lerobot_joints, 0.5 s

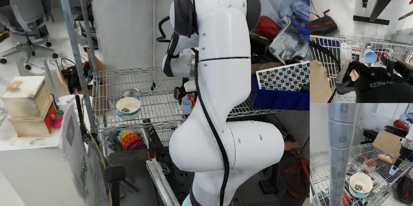R joints -1 34 -6 -118 6 153 -21, 581 -67 73, 0 0 -100, -17 98 0, 80. Camera -336 197 858, 76 -8 -64, -10 -99 0
{"j1.pos": -0.6, "j2.pos": 34.3, "j3.pos": -5.6, "j4.pos": -118.4, "j5.pos": 6.4, "j6.pos": 153.0, "j7.pos": -21.0, "grip.pos": 91}

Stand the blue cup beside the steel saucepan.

{"j1.pos": -1.5, "j2.pos": 38.7, "j3.pos": -4.4, "j4.pos": -115.7, "j5.pos": 7.2, "j6.pos": 154.6, "j7.pos": -21.7, "grip.pos": 46}
